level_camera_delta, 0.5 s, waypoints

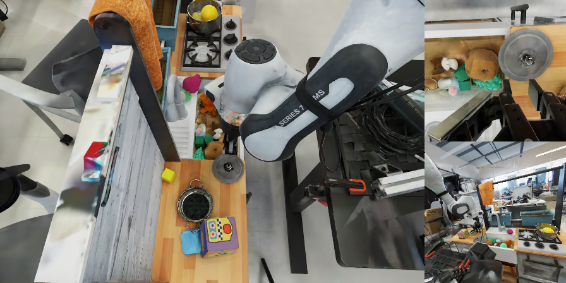R 39 683 330, -10 99 -4, -6 -5 -100, 29. Camera 775, 0 89 45, 100 0 0

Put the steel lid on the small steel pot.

R507486472505501499501
